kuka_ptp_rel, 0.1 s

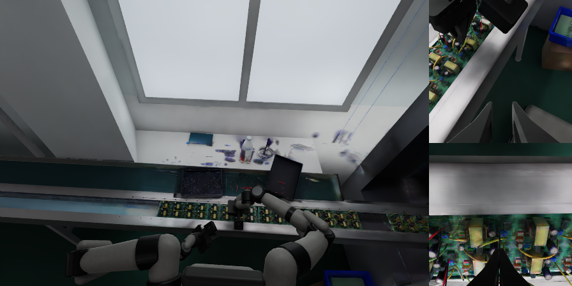R joints -46 41 -62 -99 -49 -40 -66, 387 -72 41, 0 5 -100, 0 100 5, 1. L joints -27 83 -80 -147 26 10 5, 246 28 123, 39 -72 -58, -88 -47 0, 17. Camera -91 16 1161, 65 4 -76, 6 -100 1

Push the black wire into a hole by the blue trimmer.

R: PTP_REL {A1 0.03, A2 -0.08, A3 0.03, A4 0.11, A5 -0.02, A6 -0.05, A7 0.02}
R: GRIP(0.0)
L: GRIP(17.7)
